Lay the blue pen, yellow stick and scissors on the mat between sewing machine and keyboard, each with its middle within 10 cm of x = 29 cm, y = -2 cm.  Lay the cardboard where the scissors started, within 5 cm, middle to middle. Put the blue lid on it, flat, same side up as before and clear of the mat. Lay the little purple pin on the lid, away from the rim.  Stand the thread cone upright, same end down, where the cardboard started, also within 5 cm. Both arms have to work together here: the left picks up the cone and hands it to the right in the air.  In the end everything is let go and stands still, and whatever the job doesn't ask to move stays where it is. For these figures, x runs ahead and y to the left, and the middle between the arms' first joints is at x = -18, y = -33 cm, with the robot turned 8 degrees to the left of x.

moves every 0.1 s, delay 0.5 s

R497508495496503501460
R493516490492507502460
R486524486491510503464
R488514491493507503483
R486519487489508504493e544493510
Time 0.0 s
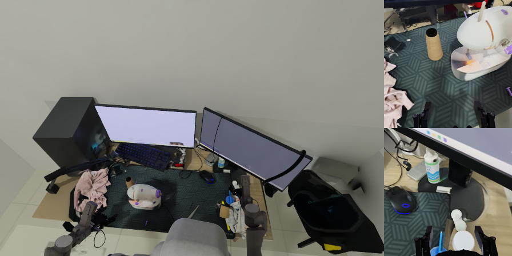C547 R577759375500559581600496503070e576752248 L400761339537559572589499455071e411719216

R490523484486510503500e552493516
R489531479481512502500e536496519
R490532477481510501500e518498517
R491529479483509501500e504500514
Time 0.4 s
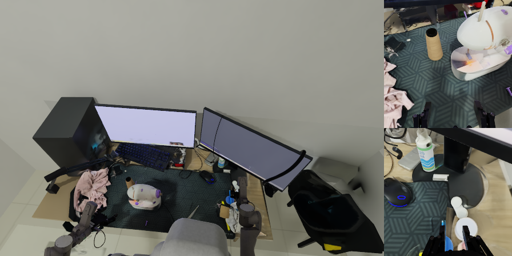C547 R575766371506566575600498493026e570754249 L400761339537559572589499455071e411719216

R495517487490505500500
R497504498
hold
hold
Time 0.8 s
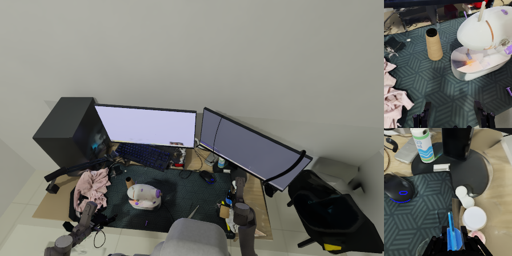C547 R571771368510574567599502483022e575753251 L400761339537559572589499455071e411719216

R500502502
R501504504
R501504504500499500500
R502504504e521495505
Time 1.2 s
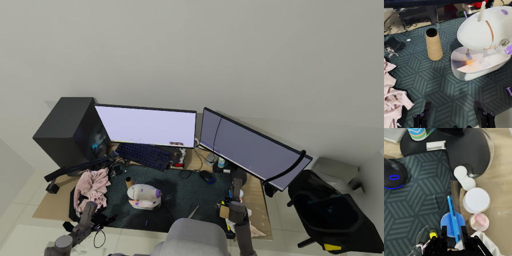C547 R569777363513581557597500477022e576753254 L400761339537559572589499455071e411719216

R502505505500499499500e525494506
R504504504
R502504504
R502505505500499500500e517494505
R502504504e520493505
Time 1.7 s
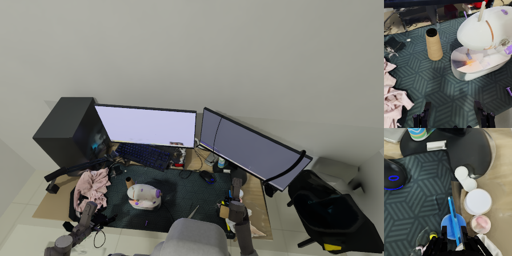C547 R569778365512581558597501477022e578753255 L400761339537559572589499455071e411719216

R504504504
R503505505500499500500
R502505504
R503504504500499499500e516493505
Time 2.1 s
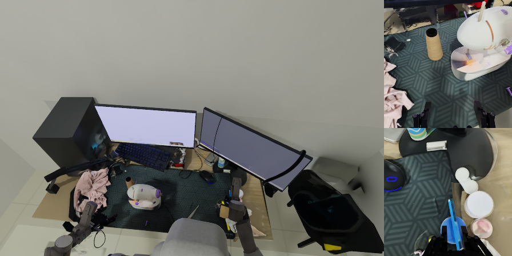C547 R570780366512581558598501478022e584751256 L400761339537559572589499455071e411719216

R501505504e518492507
R504504504
R502504504500499500500
R501505505
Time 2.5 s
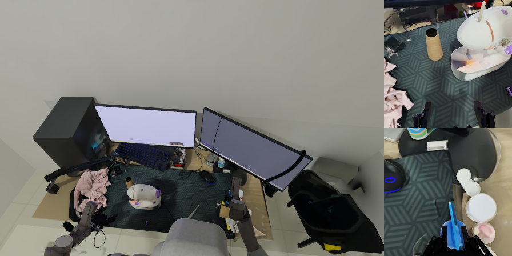C547 R570782368511581558598501479022e590749258 L400761339537559572589499455071e411719216

R502504504
R502505503500499499500e511494505
R501505503e513492505
R502505502
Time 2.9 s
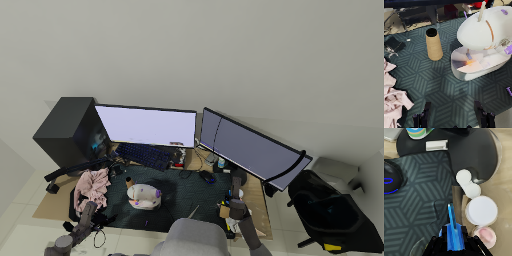C547 R571784369511581558598500480022e594747260 L400761339537559572589499455071e411719216

R501504502
R501504501
R501504501
R500504501
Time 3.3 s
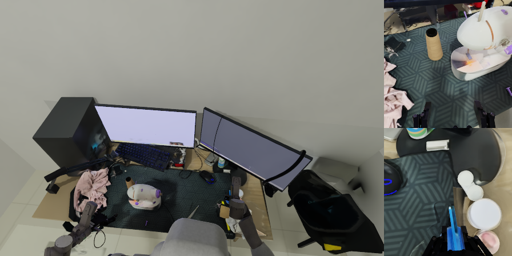C547 R571786371511581558598500481022e597746261 L400761339537559572589499455071e411719216

R501505501
R500505500e507496502
R500506499e507496502
R500500500500500500500
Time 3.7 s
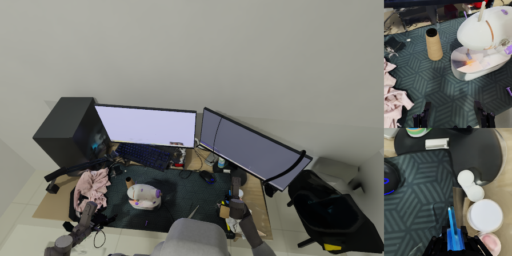C547 R572788371511581558598500482022e598745262 L400761339537559572589499455071e411719216

R500500500
hold
hold
hold
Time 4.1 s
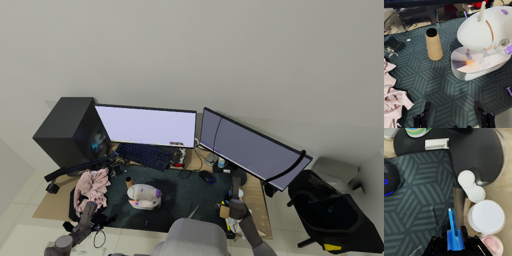C547 R572789372511580559598500481022e599744262 L400761339537559572589499455071e411719216

R500501500500500500478
R500501500500500500478
R500501500500500500489
R500501499500500500491
R500500499500500500491
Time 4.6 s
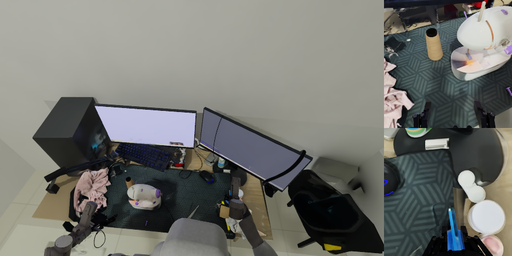C547 R571789372511580559598500481022e600744262 L400761339537559572589499455071e411719216

R500500500500500500491
R493498503
R486495506
R476493510
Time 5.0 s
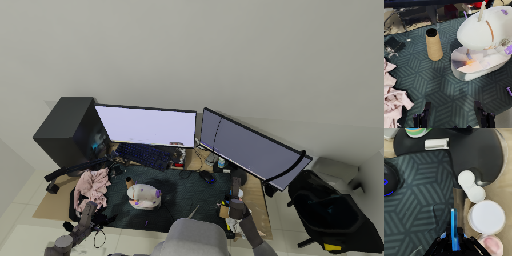C547 R572789372511580559598501481009e600744262 L400761339537559572589499455071e411719216

R471491513
R463483510501492501491
R457476507501485501491
R448477508503481501491
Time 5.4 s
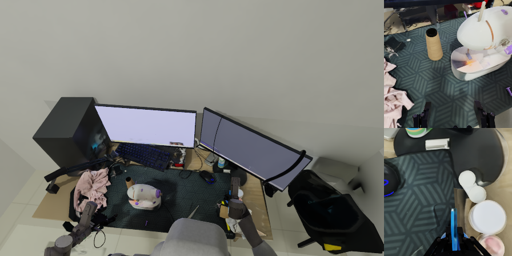C547 R570789372511580559598500481009e599744263 L400761339537559572589499455071e411719216

R439482509503478501491
R437490508503478501491
R438494510503479501491
R437498509502479500491e499487537
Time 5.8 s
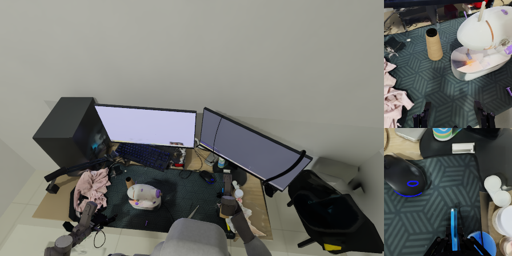C547 R558785375507581559599500488009e593747269 L400761339537559572589499455071e411719216

R437497510502479500491e497484540
R439496511503479500491
R439496512503479500491
R438497511503479500491
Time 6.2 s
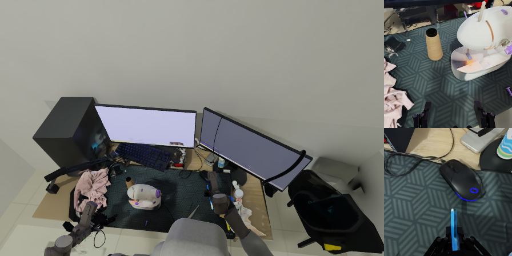C547 R533780377486579560598502519009e591745278 L400761339537559572589499455071e411719216

R438496511503479500491
R438497511502479500491
R439496512503480500491
R447498511503482500491
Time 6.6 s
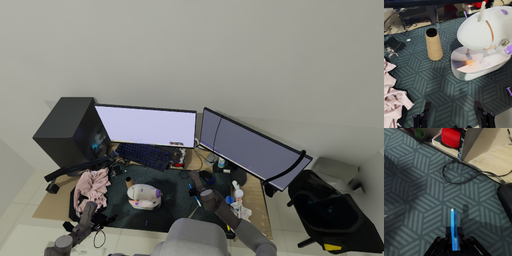C547 R506781379467578554587503549009e588739293 L400761339537559572589499455071e411719216

R454501509503483500491
R464507509502486500491
R471512507502489499491
R483515505502494499491
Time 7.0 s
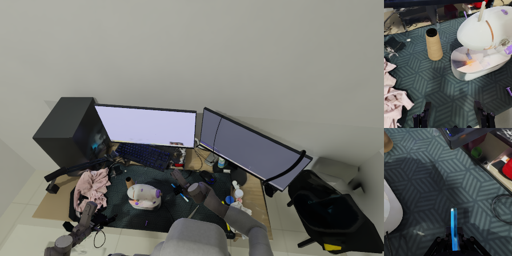C547 R480781381451576543568503573009e579731308 L400761339537559572589499455071e411719216

R491515503
R497508502
R498502499
R498499499
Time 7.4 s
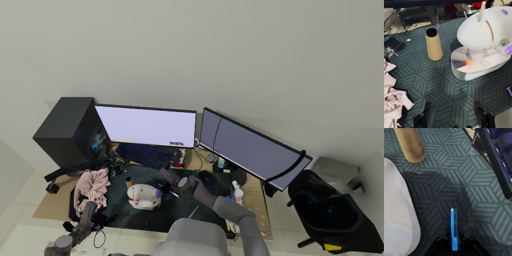C547 R462784383441574532549501587009e567723317 L400761339537559572589499455071e411719216

R498499499
R498499499
R499499499
R499499500
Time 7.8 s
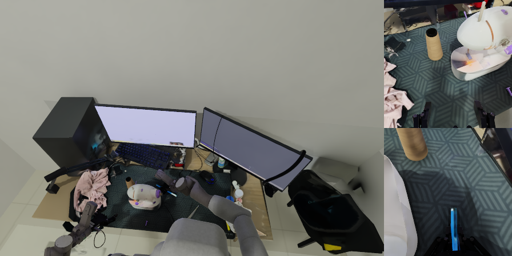C547 R459789385441575531546500589009e562722318 L400761339537559572589499455071e411719216

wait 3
R500498500500499500515
R500497499500499500515
R505488498500497500512
R509480495500495501500
R523476485500485502500
R534478473500476503500
R544486472501474502500
R543492470501472502500
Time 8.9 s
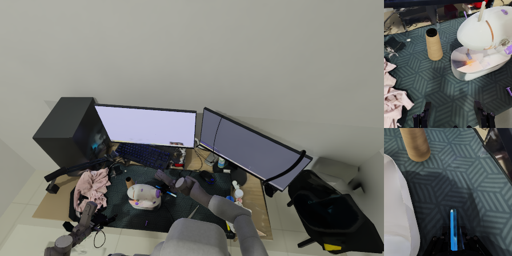C547 R458788383440574529544501590021e563721318 L400761339537559572589499455071e411719216

R546497466501473502500
R549500464500475502500
R545503466500474502500
R539505471500473502500e506499497
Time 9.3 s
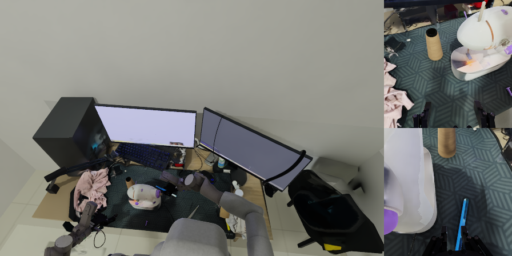C547 R467779374431572511519503598023e577715320 L400761339537559572589499455071e411719216

R536506474500474502500e500501500
R535506474499476503500
R531506476499479501500
R526506481500483501500
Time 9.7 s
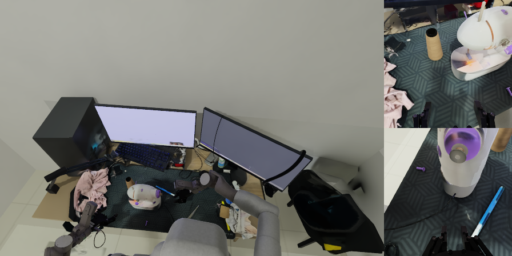C547 R485778358429568482477503597023e589709319 L400761339537559572589499455071e411719216

R517504486500488501500
R512503491500493500500e499487506
R506502495500497500500e499487506
R505501501
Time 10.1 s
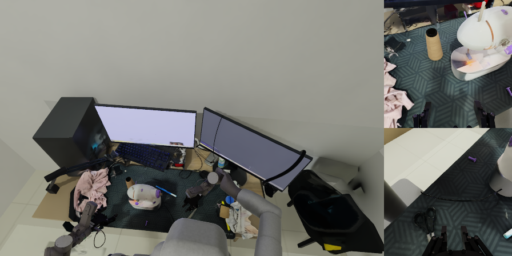C547 R500779345439565455442501581023e591709318 L400761339537559572589499455071e411719216

hold
hold
hold
hold
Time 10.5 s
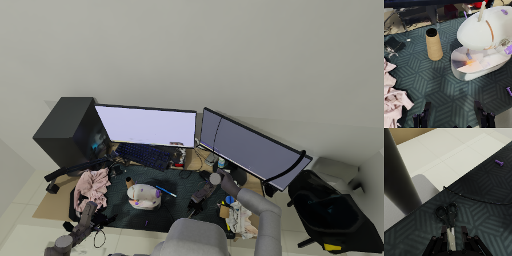C547 R506781339445564446430501571023e590707319 L400761339537559572589499455071e411719216

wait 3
R495507495500500500510
R491514490500500500510
R491518487499499500507
R493517488e492499504
R495515493e492496505
R500514497
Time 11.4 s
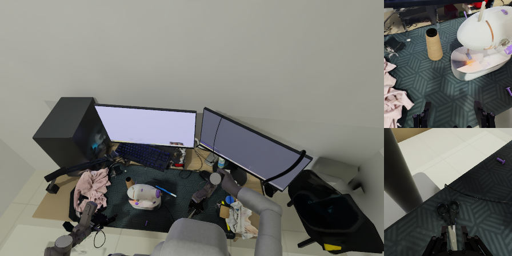C547 R507781340446565446430500571025e590706320 L400761339537559572589499455071e411719216

R499507500
R500503499
hold
hold
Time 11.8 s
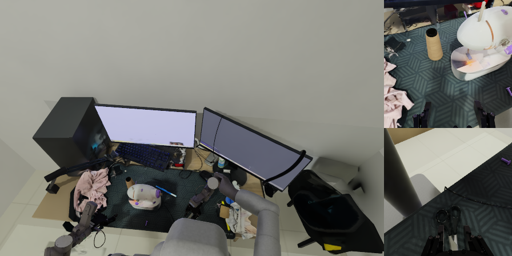C547 R503787335445564446430500571033e588707320 L400761339537559572589499455071e411719216

hold
hold
hold
hold
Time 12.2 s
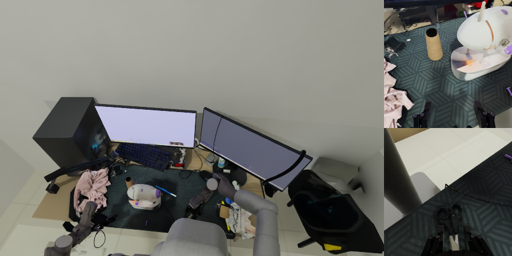C547 R503790335446564446429500571033e587707321 L400761339537559572589499455071e411719216

R500501500500500500466
R500500500500500500466
R499500500500500500479
R499500500500500500482
R500500500500500500482
R500500500500500500482
R499489504500502500490
R499478509500505500490
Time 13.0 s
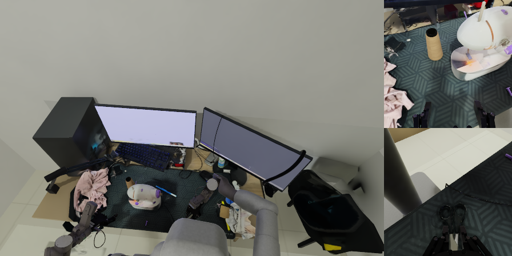C547 R503790335446564446429500571018e587707321 L400761339537559572589499455071e411719216

R491471527501513501490
R484472542501521501490
R477482549501525500490
R474492551501526500490e495497503
R471497552501526501490
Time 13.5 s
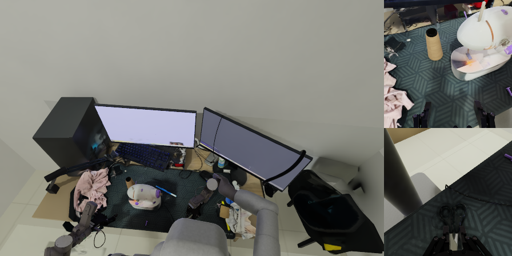C547 R503788336445564446431502572017e588706321 L400761339537559572589499455071e411719216

R470499554501526500490
R469499553500526500490
R468499552500526501490
R469500551500525501490
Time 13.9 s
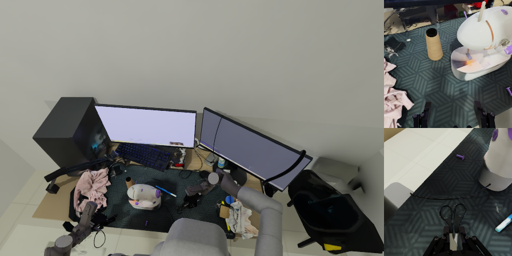C547 R495780353431564467457501590016e590703321 L400761339537559572589499455071e411719216

R469500549500525501490
R473502540500521501490e469517499
R478505531499517501490e470517497
R483513525499516502490
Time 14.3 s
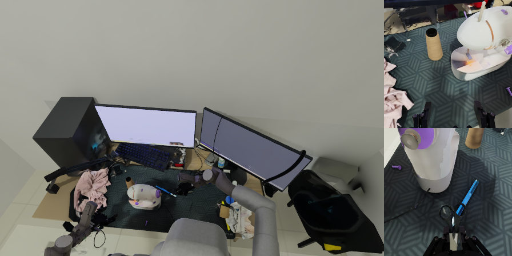C547 R483780376424565497496500600016e583705322 L400761339537559572589499455071e411719216

R485519521500515501490
R491520511499509501490
R494517503499503501490
R499509502
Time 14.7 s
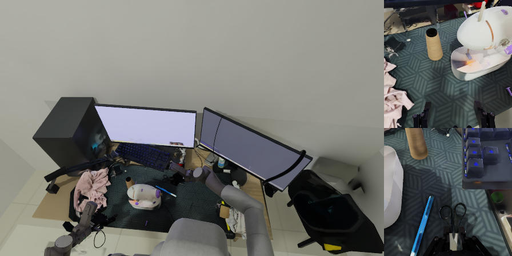C547 R472781395428565523530499596016e571710323 L400761339537559572589499455071e411719216

R499503499
hold
hold
R499498499500499500521
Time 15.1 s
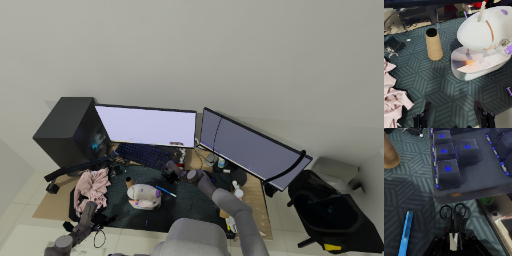C547 R468788403432564535545500589016e561716321 L400761339537559572589499455071e411719216

R500497499500499500521
R505487497500499499517
R509477495500498497500
R525471486499495493500
R539471476498492489500
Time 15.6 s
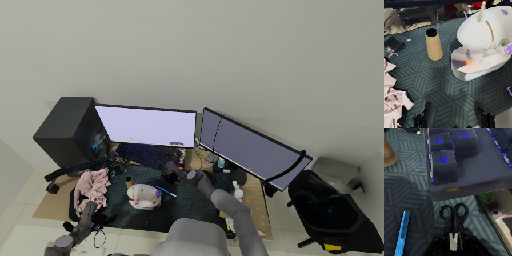C547 R468790403432564535546500589017e560716321 L400761339537559572589499455071e411719216

R550480471499491487500
R552487467499490487500e548480493
R554493465498490486500e544483490
R553494466498491487500
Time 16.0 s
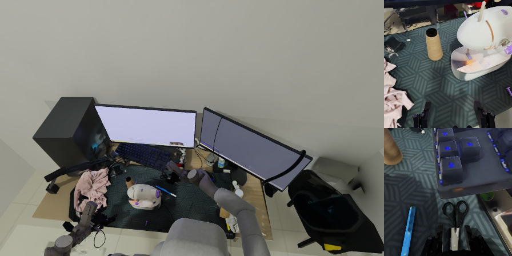C547 R471785399434568532543500590035e567713322 L400761339537559572589499455071e411719216

R553495465498491487500
R554498465497491487500
R554499466498491486500
R555501466498490485500
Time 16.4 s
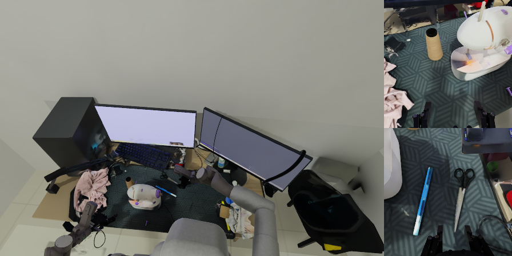C547 R491780386445581521530496595035e586705321 L400761339537559572589499455071e411719216

R554502465497490486500e526483483
R554502466498491486500e525486481
R549503467498492488500
R546503468497492488500
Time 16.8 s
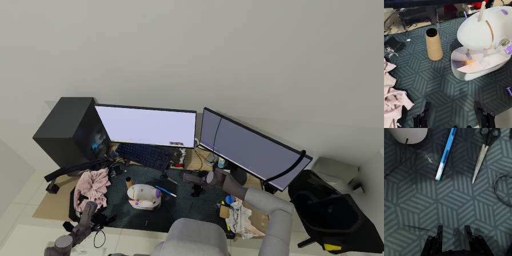C547 R513779372459591511516495599035e601696317 L400761339537559572589499455071e411719216

R539502475498493490500
R531501480499495492500
R521500487499497495500
R514500491499498497500
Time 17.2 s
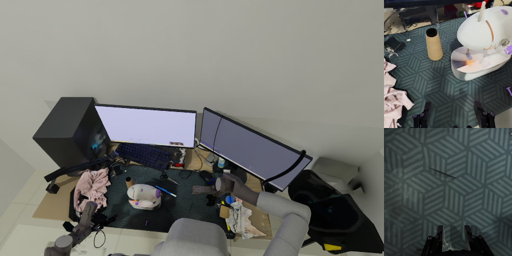C547 R535781357478597504501496600035e611689310 L400761339537559572589499455071e411719216

R507499497
R502499499
hold
hold
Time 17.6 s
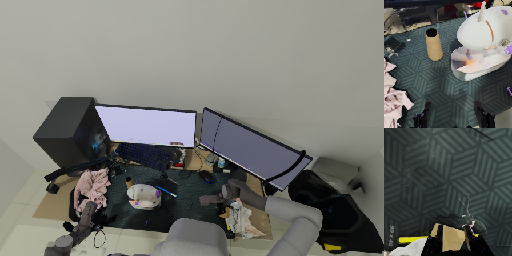C547 R550783347491600499491500600035e616684305 L400761339537559572589499455071e411719216

R500502499500500500474
R499505499500500500474
R499506499500500500483
R499507499
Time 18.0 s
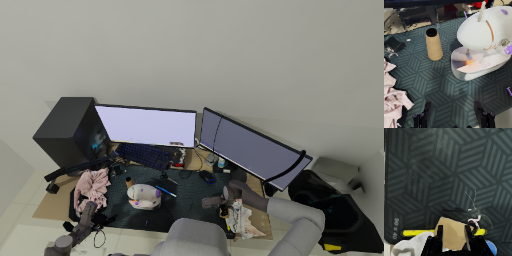C547 R553783346493600499490500600035e617683304 L400761339537559572589499455071e411719216

R500508500
R500507499
R499507499
R499508500
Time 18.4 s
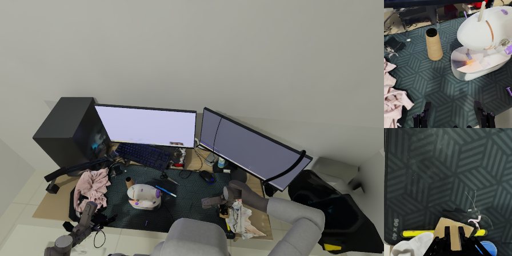C547 R553784346493600499490500600011e617683304 L400761339537559572589499455071e411719216

R500507500
R500507499
R499508500
R499507499
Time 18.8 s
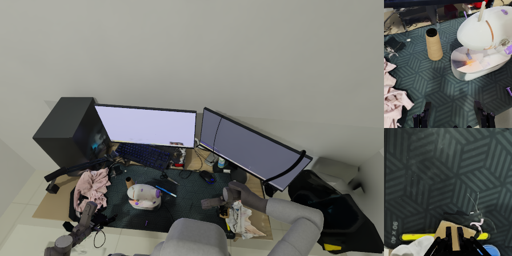C547 R553786345493600499490500599009e617684305 L400761339537559572589499455071e411719216

R500506500
R500505500
R500505500
R500506500
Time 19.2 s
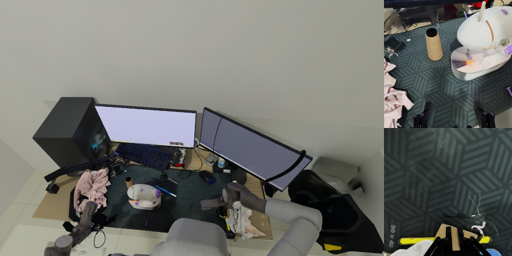C547 R552788345493600499490500599009e617686305 L400761339537559572589499455071e411719216

R500506500
R500504500
R500502500
hold
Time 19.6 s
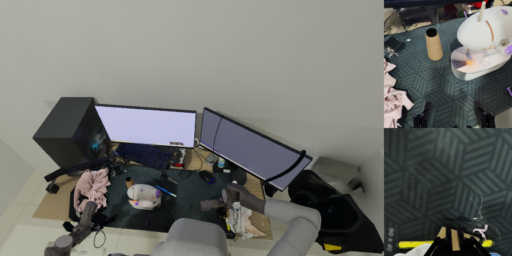C547 R552790345493600499490500599009e616687305 L400761339537559572589499455071e411719216

hold
hold
hold
hold
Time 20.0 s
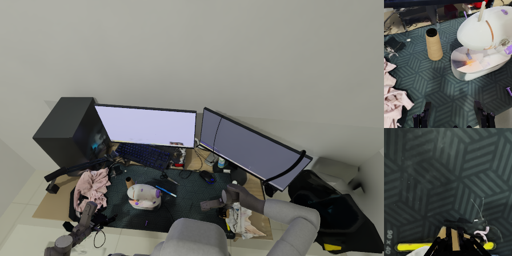C547 R552791345493600499490500599009e616687306 L400761339537559572589499455071e411719216

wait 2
R499501499
R497502497
R495501494
R492501492
R490501489
R490501488
R494501491
R496501494
